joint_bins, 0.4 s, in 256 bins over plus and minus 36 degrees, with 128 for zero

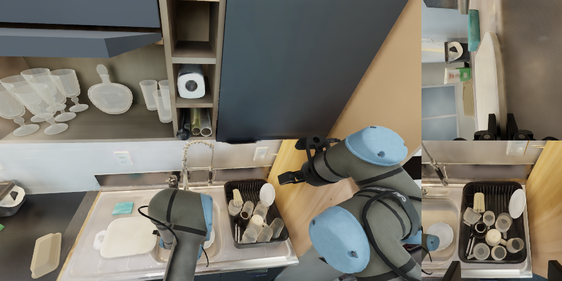R joints -73 -55 -112 -79 82 14, 374 -325 719, 44 -3 -90, 1 -100 4, 88. L joints -106 -161 -107 -33 167 -31, 491 253 130, 18 96 -21, -4 -21 -98, 13. Camera 43 12 1183, 77 -10 -63, -9 -99 4

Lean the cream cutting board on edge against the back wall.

128 128 128 128 128 128 255 132 144 110 155 128 148 0
